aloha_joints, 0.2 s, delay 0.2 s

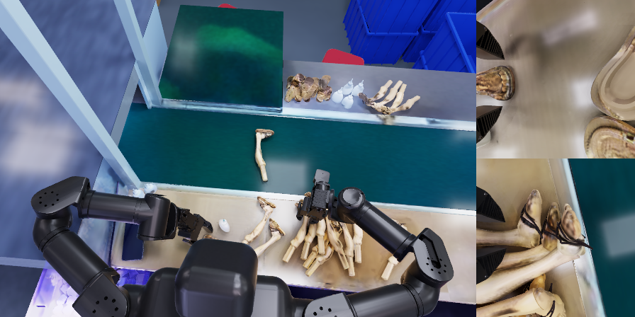R joints -89 -73 100 -115 -164 33 -73, 356 -286 39, 0 0 -100, -23 -97 0, 30. L joints -103 55 -115 -144 -124 -49 23, 249 84 22, -10 -39 -91, 97 -25 0, 55. Camera -5 -37 1158, 47 2 -88, 8 -100 2
[-1.790, 0.960, -2.003, -2.508, -2.167, -0.858, 0.408, 0.59, -1.553, -1.271, 1.747, -2.014, -2.858, 0.573, -1.275, 0.32]

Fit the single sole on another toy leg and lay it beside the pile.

[-1.769, 0.954, -2.019, -2.493, -2.191, -0.843, 0.402, 0.60, -1.549, -1.269, 1.749, -2.009, -2.852, 0.572, -1.268, 0.32]
